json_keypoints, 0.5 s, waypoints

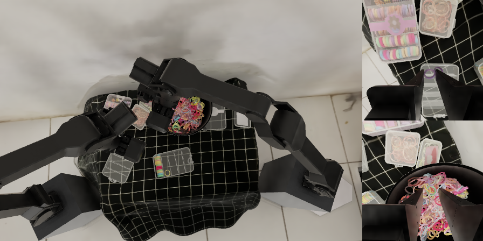R 260 28 62, 7 14 -99, 89 -46 0, 25. L 166 180 45, 14 -7 -99, -47 -88 0, 16. Camera -2 6 829, 27 -2 -96, -9 -100 0
{"right": {"points": [251.9, 11.4, 180.5, 240.3, 38.2, 61.9, 280.7, 17.5, 61.9]}, "left": {"points": [149.1, 188.6, 163.8, 157.5, 164.3, 45.2, 174.4, 196.2, 45.4]}}

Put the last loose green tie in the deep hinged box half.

{"right": {"points": [251.8, 12.0, 175.0, 241.1, 39.0, 56.4, 281.0, 17.6, 56.6]}, "left": {"points": [149.6, 188.2, 154.7, 161.3, 170.5, 36.1, 171.3, 188.4, 36.2]}}
